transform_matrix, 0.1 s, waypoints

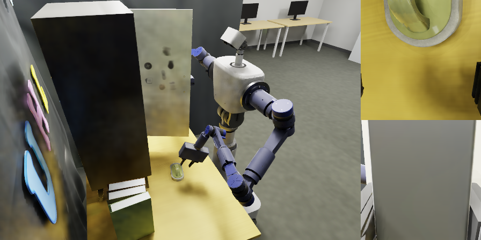R 270 -124 496, 21 96 16, 98 -21 0, 31. L 362 156 128, 36 -17 -92, -89 21 -40, 46. Camera 707 1007 1071, -28 -78 -56, -94 34 0
right matrix: -0.034 0.978 0.207 0.270 -0.160 -0.209 0.965 -0.124 0.986 0.000 0.164 0.496; gripper: 0.031
left matrix: -0.261 -0.894 0.364 0.362 -0.962 0.211 -0.173 0.156 0.078 -0.395 -0.915 0.128; gripper: 0.046

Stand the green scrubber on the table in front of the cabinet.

right matrix: -0.035 0.977 0.210 0.269 -0.161 -0.212 0.964 -0.124 0.986 0.000 0.165 0.497; gripper: 0.000
left matrix: -0.267 -0.891 0.367 0.362 -0.961 0.216 -0.174 0.162 0.076 -0.399 -0.914 0.131
